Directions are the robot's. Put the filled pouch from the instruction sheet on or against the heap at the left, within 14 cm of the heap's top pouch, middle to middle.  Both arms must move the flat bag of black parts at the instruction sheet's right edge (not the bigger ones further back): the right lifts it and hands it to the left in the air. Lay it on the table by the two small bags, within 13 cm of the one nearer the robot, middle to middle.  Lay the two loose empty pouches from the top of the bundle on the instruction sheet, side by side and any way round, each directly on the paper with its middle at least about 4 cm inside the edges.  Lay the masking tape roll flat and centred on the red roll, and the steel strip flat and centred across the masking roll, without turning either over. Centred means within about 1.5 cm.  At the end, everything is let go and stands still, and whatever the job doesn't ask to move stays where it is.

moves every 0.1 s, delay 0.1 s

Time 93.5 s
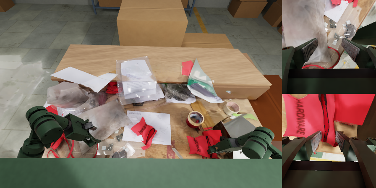C554 R603709296489599505599511504042e648623226 L441680310525596514548500412069e397641242 E500554

R490499497500507517500
R490498498500511517500
R489497497501513516500
R488496497501514515500
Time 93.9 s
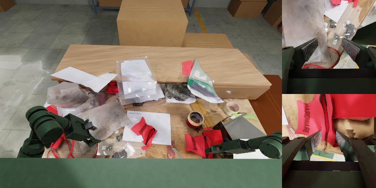C554 R598708296464593509593537491042e651618217 L441680310525596514548500412069e397641242 E500554

R488495496502514515500e504486473
R488493496504514515500e505483470
R492494494503512513500
R492494494503511513500
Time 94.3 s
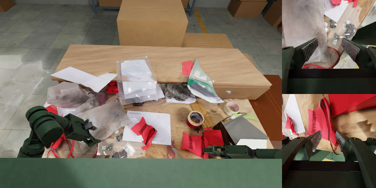C554 R592705295445580524576560474042e651613203 L441680310525596514547500412069e397641242 E500554

R488496494503510509500
R486499493501510504500e495490480
R483499494501510503500e496490482
R482500492501509502500
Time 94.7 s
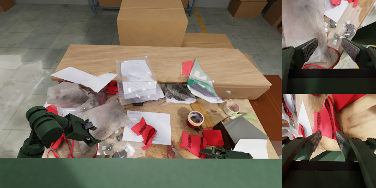C554 R587703294443574535566567466042e648610194 L441680310525596514548500412069e397641242 E500554

R494499498502509502500
R506498504503508503500
R513498508505511504495e506487492
R517498510507513504495e508485492
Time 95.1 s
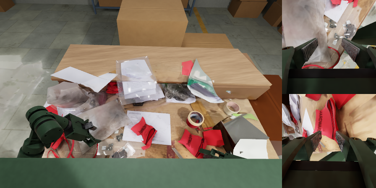C554 R586702295445569547558572461042e644608187 L441680310525596514548500412069e397641242 E500554

R518500508506513504495
R518499510506513505494
R515499508505511504495
R511503505505508503494e513499499 L501502501e504514509
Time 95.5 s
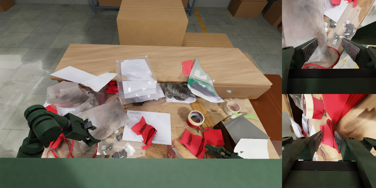C554 R597699301452561564544579458033e649602185 L444678310525596514548500412069e401642245 E500554

R505503502503504502500e510497503 Le501505503
R500504497e500497502 L500497500e500495497
R501502499e496495503 L500494500e498486492
Re494491506 L500493499e492478487
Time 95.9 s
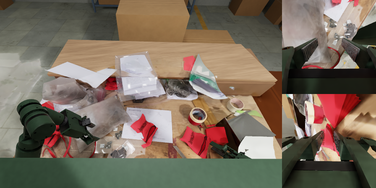C554 R596689300456557569540581458029e649594181 L442670311526596514547500411069e400639251 E500554

Re493489506 L499491498e491475486
Re493490506 L499492499e491475485
Re493489506 L499494500e490475483
Re493489506 L500497500e489476481
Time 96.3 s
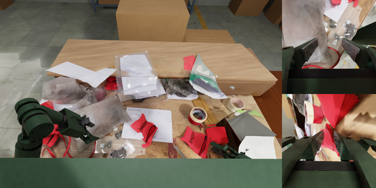C554 R597689300456557569540581458029e649593181 L441667311526596514546500411069e401639252 E500554

Re493489506 Le488476480
Re493489506 Le487476480
Re493489506 Le487476479
Re493490506 Le487476479
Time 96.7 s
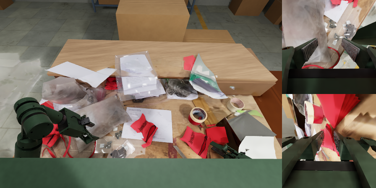C554 R597689300456557569540581458029e649594181 L442667311526596514547500411069e401639253 E500554

Re493490506 Le487476479
R497509505500499499500
R494518509500498499500
R492511512
R492503513
R492501513e495512506
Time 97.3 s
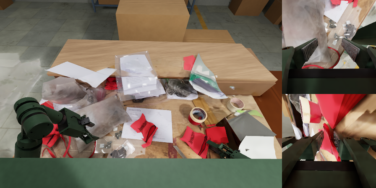C554 R594693304455558568541581458029e648599185 L442667311526596514547500411069e401639253 E500554

R491501513e493513505
R494501508501499500495
R498500503500500500495
R500501500500500499493e498502499
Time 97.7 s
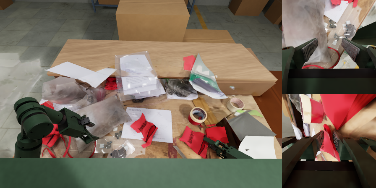C554 R591694308455558568541581459026e647603186 L442667311526596514547500411069e401639253 E500554

R500500501500500500493e502500501
R500501500500500500495
R501500501500500500493
R500501499499500500494
